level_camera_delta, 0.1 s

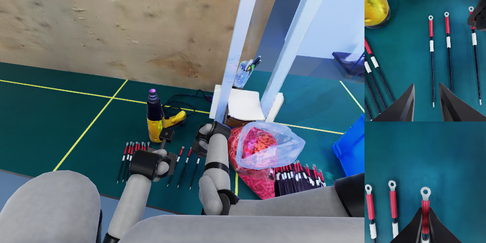R 92 663 461, -12 94 31, 93 22 -30, 7. L -48 578 368, 19 81 55, 95 -1 -31, 28. Base. Camera 690, 1 71 70, 100 -2 0

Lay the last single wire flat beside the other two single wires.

R499502500500500500493 L499500500500500500501 B500500500
